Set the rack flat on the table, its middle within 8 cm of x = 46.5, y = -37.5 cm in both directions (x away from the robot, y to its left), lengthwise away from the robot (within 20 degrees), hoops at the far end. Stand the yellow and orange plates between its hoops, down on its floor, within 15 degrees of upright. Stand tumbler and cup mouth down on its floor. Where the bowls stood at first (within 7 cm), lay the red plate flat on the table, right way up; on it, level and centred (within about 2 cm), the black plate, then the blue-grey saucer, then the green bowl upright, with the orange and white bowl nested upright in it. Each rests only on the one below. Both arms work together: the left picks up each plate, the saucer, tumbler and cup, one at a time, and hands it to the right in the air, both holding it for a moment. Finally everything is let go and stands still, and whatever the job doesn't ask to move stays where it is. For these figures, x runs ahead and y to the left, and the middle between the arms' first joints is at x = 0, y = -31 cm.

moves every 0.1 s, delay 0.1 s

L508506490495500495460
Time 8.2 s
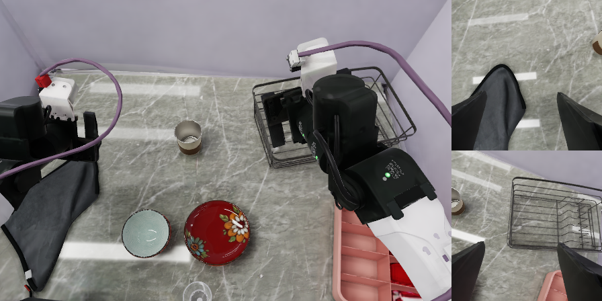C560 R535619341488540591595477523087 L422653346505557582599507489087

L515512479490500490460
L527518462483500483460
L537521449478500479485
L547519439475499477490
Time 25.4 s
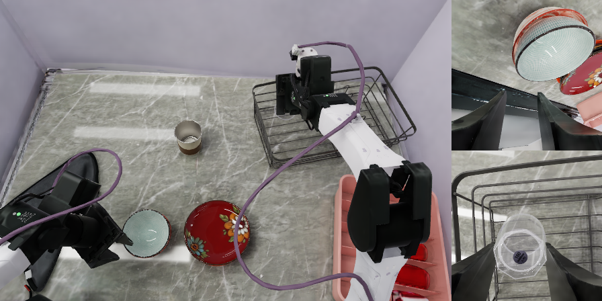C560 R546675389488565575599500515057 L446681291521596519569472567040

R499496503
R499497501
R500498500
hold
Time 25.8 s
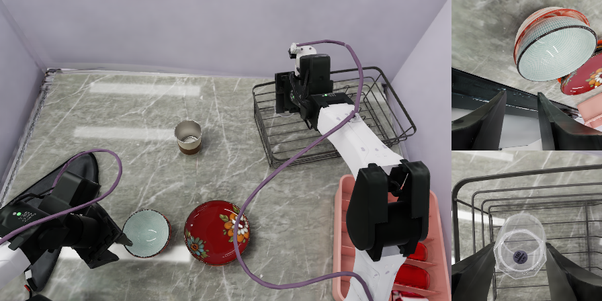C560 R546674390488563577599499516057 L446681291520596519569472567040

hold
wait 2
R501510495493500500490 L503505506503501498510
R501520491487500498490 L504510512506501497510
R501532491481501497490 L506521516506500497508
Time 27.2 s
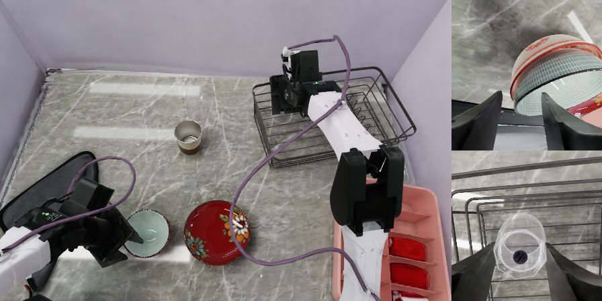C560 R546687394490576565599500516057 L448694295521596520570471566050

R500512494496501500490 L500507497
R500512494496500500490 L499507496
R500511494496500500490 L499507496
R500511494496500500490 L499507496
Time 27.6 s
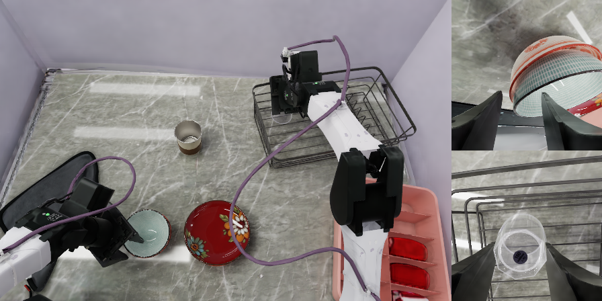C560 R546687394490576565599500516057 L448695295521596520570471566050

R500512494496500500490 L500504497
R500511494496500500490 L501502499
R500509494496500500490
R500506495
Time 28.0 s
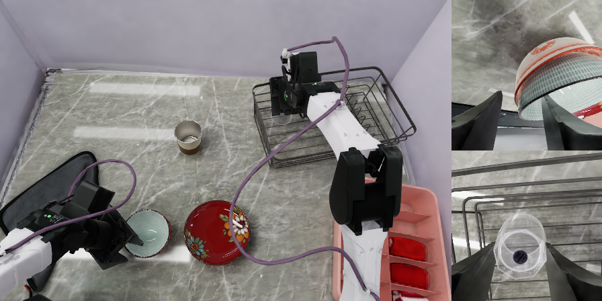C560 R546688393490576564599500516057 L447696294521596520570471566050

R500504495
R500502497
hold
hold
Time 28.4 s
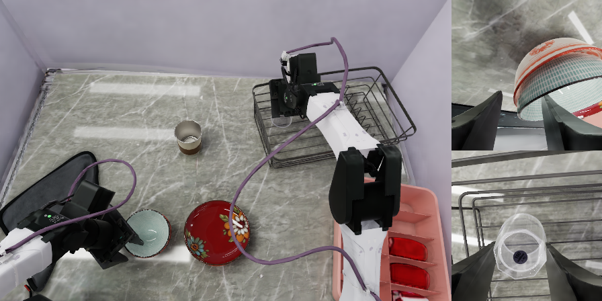C560 R546690392491578562599500516057 L448696294521596520570471566050

hold
hold
hold
R500499500501501500515 L500500500500499500460
R500499500501501500515 L500500499500499500460
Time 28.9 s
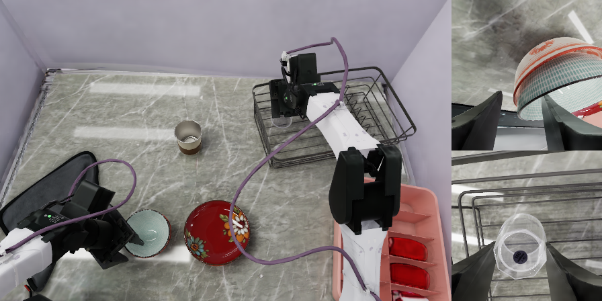C560 R546690392491578562599500516057 L448696294521596520570471566045

R500499500501500500514 L500500500500499500461
L499499500500499500489
L499499501501500501491
L499499501501500501491
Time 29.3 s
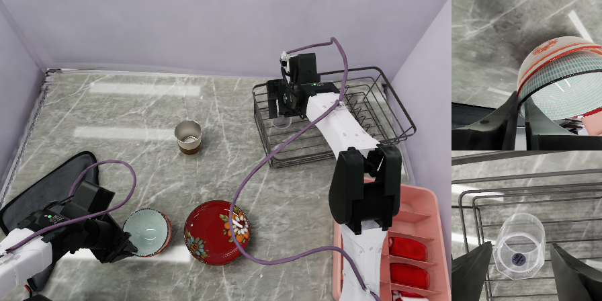C560 R546690392490578561599500516070 L448696294521596519569471566010

L500499501501500501492
R500497501
R500496502
R501492497500500500500
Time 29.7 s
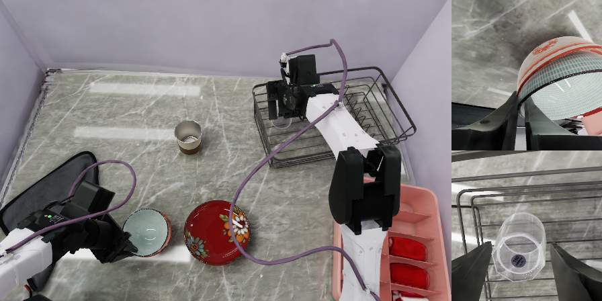C560 R546691392490578561599500516070 L448696294521596519569471567010

R502488492498500500500
R502478489
R503468485
R502450490506501501500
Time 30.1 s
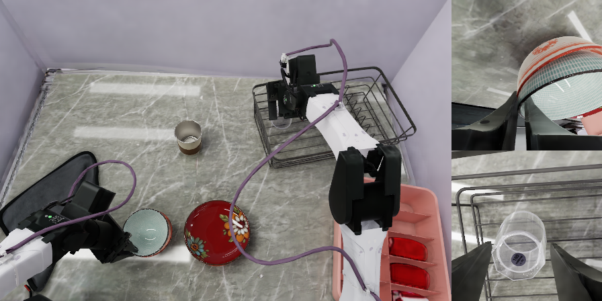C560 R546690390491580560599500516070 L448696294521596519569471567010

R501435497513501503500
R501431499517501503500
R500435501519500504500
R501453497514500503500
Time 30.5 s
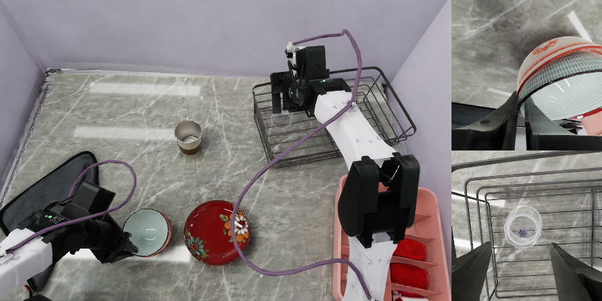C560 R546673389489571569599500516070 L448696294521596519569471567010

R502469493508500502500
R502482496504500501500
R501490498
R501493500
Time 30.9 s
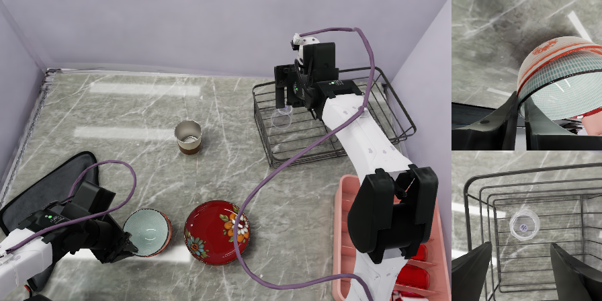C560 R546667387489567573599500516070 L448696294521596519569471567010

R502493500
R501493500
R501493500
R501493500
R501493500
R501494500
R501496500
hold
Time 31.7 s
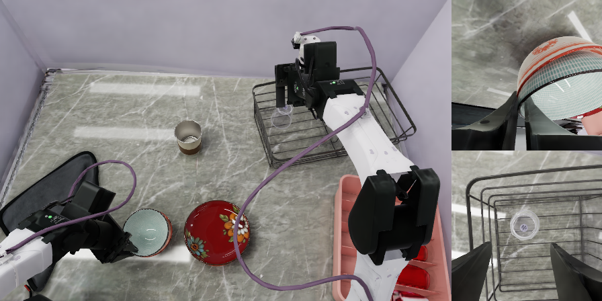C560 R546665387489566574599500516070 L448696294521596519569471567010

hold
R501502500
R501502500
R501502500
R501502500
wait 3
L498495496498500500492
L496490491495500501492
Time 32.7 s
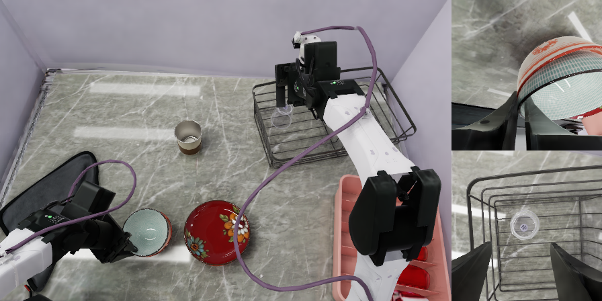C560 R546665387489566574599500516070 L448696294520596520569472567010

L495481503497499500492
L496473517499498499492
L494470542503494496492
L492472560504490495492
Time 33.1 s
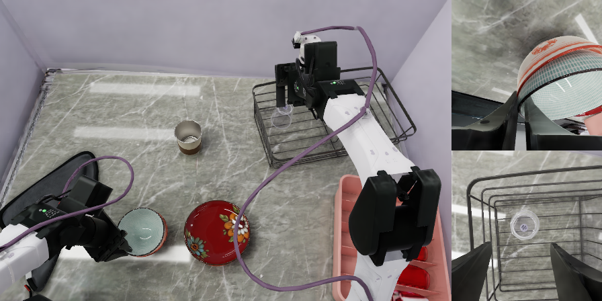C560 R546665387489566574599500516070 L445690297516597518569476568010

L487483570504486495492
L485490573503485495492
L484499575504485495492
L484504580506485495492
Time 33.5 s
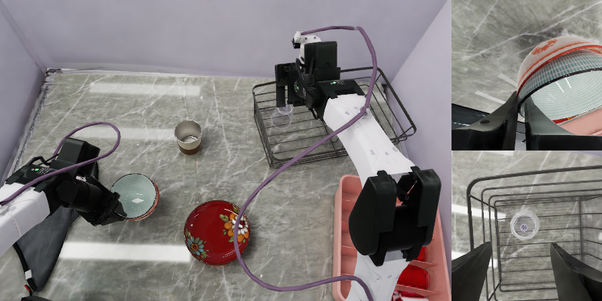C560 R546665387489566574599500516070 L440686314513597520559476577010

L487511574508487495492
L489515566508489495492
L494517548507492495492
L497517535506494495492
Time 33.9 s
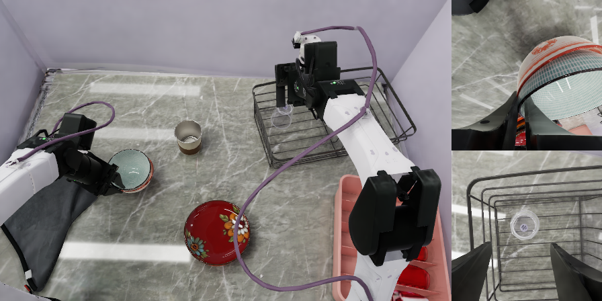C560 R546665387489566574599500516070 L435692331510597522550477583010

L500513523505495495492
L501509515504496495492
L501508511502496495492
L501508508501496496492
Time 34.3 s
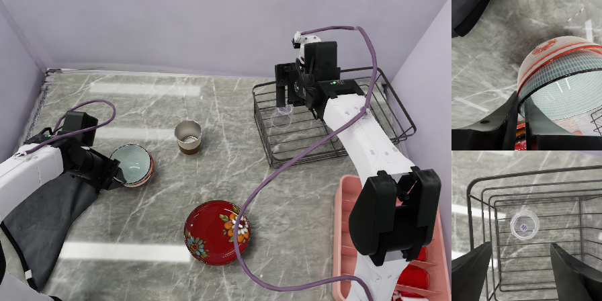C560 R546665387489566574599500516070 L434695336510597524549474584010

L501508507501496496492
L501507506501497496492
L501507506501497496492
L501507505500497496492
L501507504500497496492
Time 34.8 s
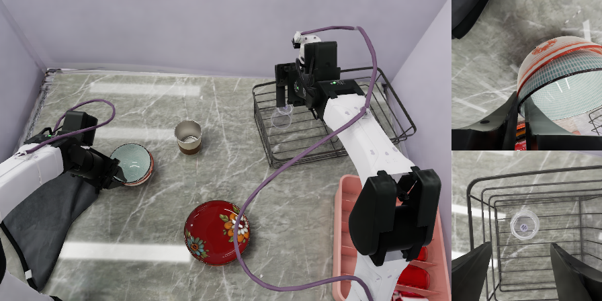C560 R546665387489566574599500516070 L434696337511596525547473584010

L501506502499498497492
L501505499
L501505496
L500504495
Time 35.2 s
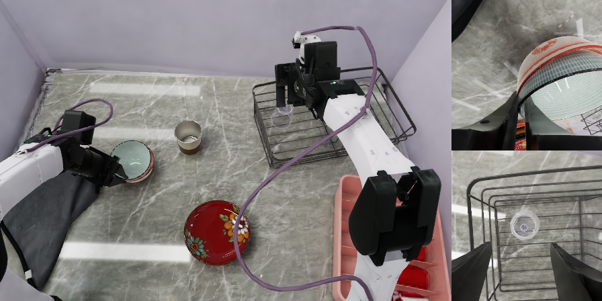C560 R546665387489566574599500516070 L435696339514595526544470585010

L500504495
L500504495
L500504495
L500504495
L500504495
L500504495
L500504495498500501528
L500503495498500501528
L500503495498500501525
L500497500
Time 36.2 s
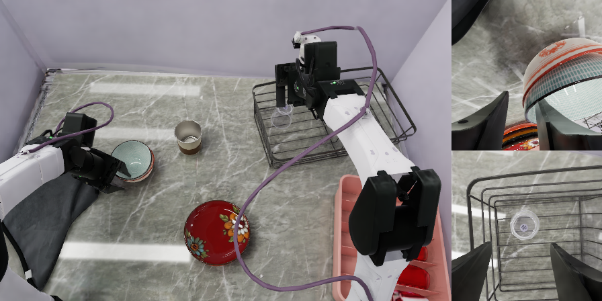C560 R546665387489566574599500516070 L435698338514596524544472585035

L500494502
L499494502
L499494502
L499494502
L499494502
L498488495499501500500
L498482488497501500500
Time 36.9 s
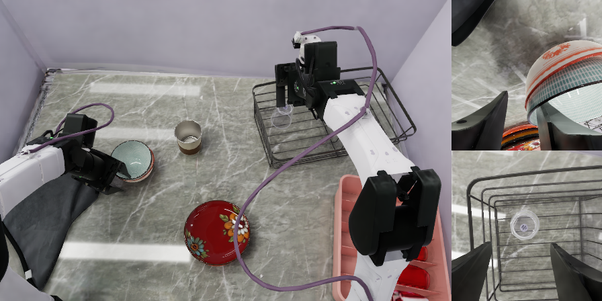C560 R546665387489566574599500516070 L434698337512596524544473586036

L498469484497502503500
L497459483497504507500
L504454498500509515500
L511456512503513523500
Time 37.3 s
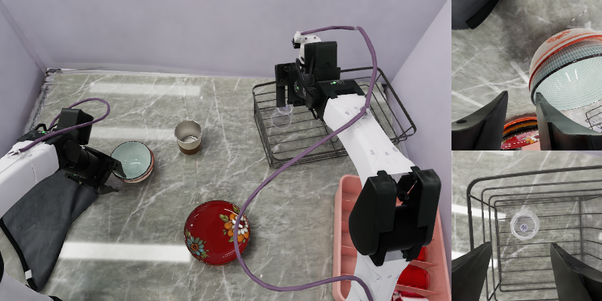C560 R546665387489566574599500516070 L433691335508597521545477586036

L529466530505518526500
L539480540505520527500
L544498547503520527500
L544507548502519528500
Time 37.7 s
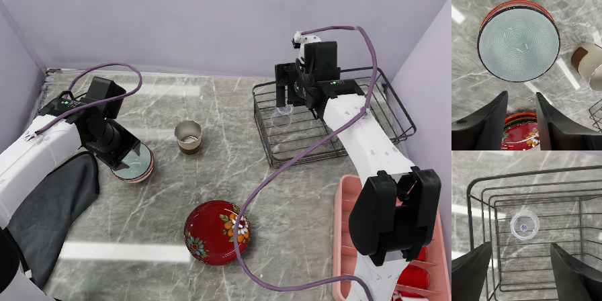C560 R546665387489566574599500516070 L446676346493595532564480574036

L541507545503517525500
L538505543503516523500
L532504533504512516500
L528504528504509510500
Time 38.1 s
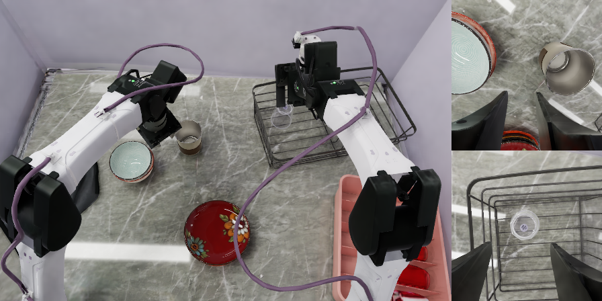C560 R546665387489566574599500516070 L465677363480589542581490558036

L514506513502505506500
L504506506500503504500
L498507502499502504500
L498506501499502503500
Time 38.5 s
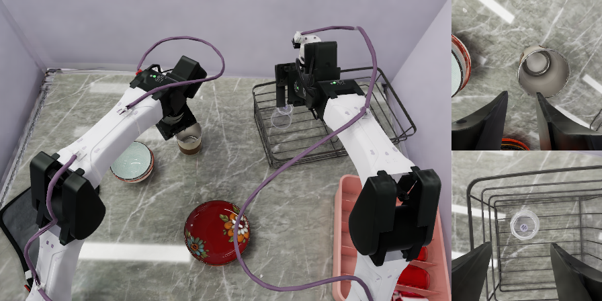C560 R546665387489566574599500516070 L469677366479587544583492555036

L498506502499502503500
L499506503
L499506503
L500505502
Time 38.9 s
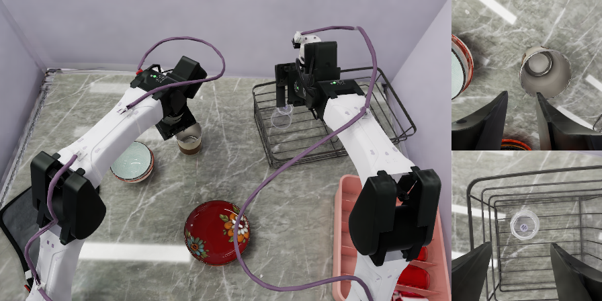C560 R546665387489566574599500516070 L469677366478587544584493554036

L500503501
hold
hold
hold
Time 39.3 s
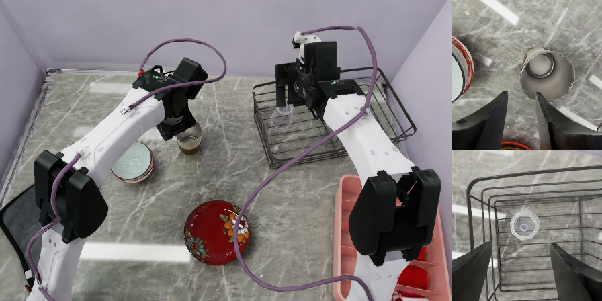C560 R546665387489566574599500516070 L469678366478587544584495554036

L505504503503499498500
L510509505506498496500
L509520504505499497500
L507526501503500498500
L504521505503500497500
L501517510504500497500
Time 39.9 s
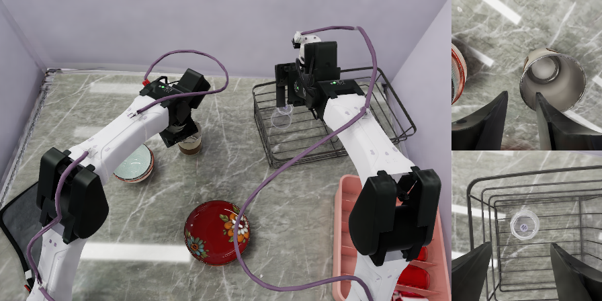C560 R546665387489566574599500516070 L469688365477587543584497553036

L498514510503499497500
L497514505501499499500
L496512503
L496510502
